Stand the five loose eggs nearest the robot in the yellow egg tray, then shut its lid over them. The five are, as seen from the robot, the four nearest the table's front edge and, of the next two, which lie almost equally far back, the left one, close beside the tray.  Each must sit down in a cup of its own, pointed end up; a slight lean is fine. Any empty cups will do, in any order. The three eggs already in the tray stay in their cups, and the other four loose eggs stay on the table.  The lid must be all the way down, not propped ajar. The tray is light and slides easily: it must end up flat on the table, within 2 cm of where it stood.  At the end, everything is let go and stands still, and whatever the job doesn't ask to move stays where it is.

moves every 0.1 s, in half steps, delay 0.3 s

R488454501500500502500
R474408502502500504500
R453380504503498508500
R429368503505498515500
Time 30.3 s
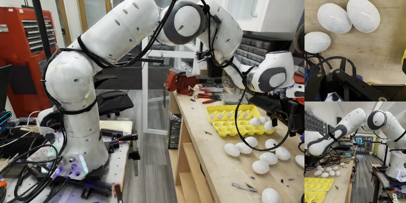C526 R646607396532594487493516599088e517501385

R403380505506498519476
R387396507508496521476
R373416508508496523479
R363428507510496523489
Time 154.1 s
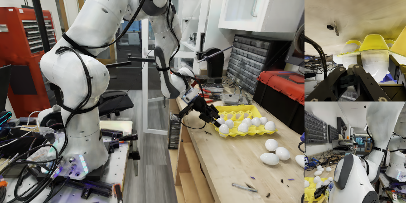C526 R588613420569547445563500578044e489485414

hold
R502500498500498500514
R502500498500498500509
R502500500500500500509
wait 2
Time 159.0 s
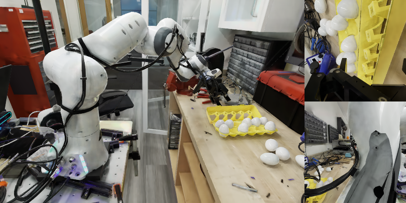C526 R607606452542557429493580560088e501518423

R498496502
hold
hold
hold
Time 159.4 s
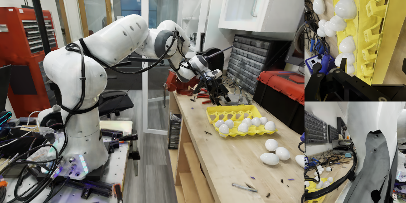C526 R607607453542557429493580560088e501520423

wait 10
R500496498
R500496498
R500496498
R500496498
hold
hold
hold
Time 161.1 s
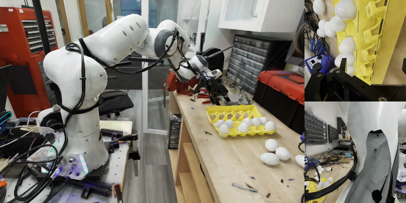C526 R607606453542557429492580560088e501519423

hold
hold
hold
hold
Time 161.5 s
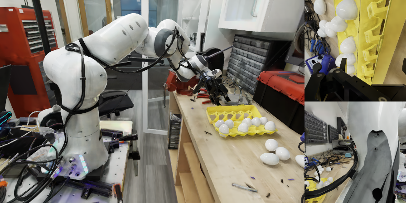C526 R607606452542557429493580560088e501519423

hold
R511510489
R518520476
R528530460
R533538451
R533538451
R530536457
R525528470
R520522480
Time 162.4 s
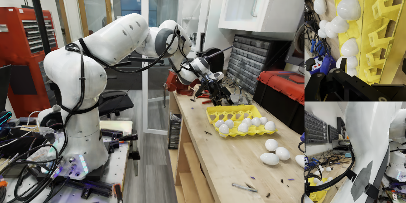C526 R610610446542556429493580559088e502519421

R515508491
R512496497
R510482499
R510470497
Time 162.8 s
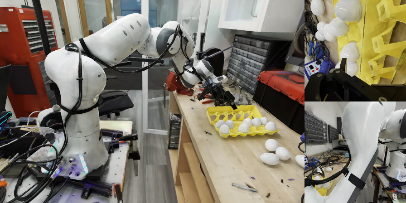C526 R612612441541557429493580560088e504518420

R510460497
R509454495504498500500
R507452493506498501500
R505452488510498503500
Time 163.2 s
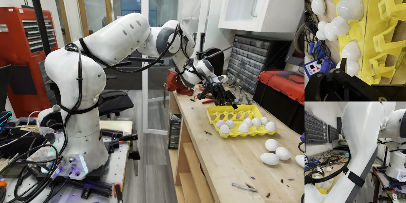C526 R613609442541557429493579560088e504516419

R505452484514496503500
R502454482516498503500
R500456476516498505500
R496458474516498505500
